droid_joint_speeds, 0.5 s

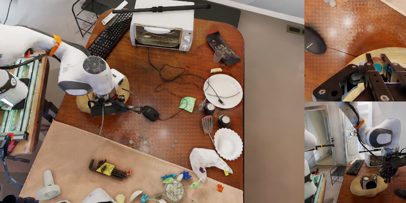R joints -63 21 46 -130 -23 143 -94, 513 -146 190, 1 2 -100, -100 -6 -1, 19. Camera 660 -554 1078, 4 43 -90, 100 -8 0

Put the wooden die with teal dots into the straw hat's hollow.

[0.05, -0.20, 0.11, -0.24, 0.19, 0.11, 0.37, 1.00]
